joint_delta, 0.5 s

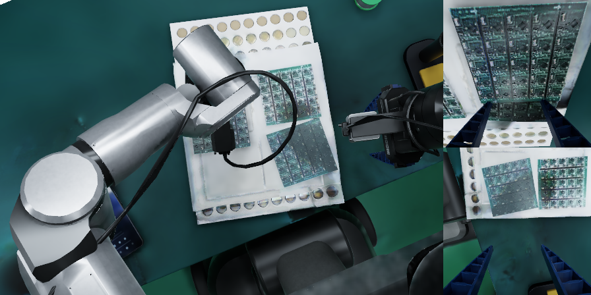R joints -56 -83 76 -146 120 -61 98, 205 -176 124, 5 20 -98, 97 -25 0, 72. L joints -76 32 -86 -83 -110 -64 31, 396 49 34, 9 -3 -100, 24 97 -1, 73. Camera 221 106 877, 8 -3 -100, -38 -93 -1

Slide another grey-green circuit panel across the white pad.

R500500500500500500500501 L527535506406453477440499
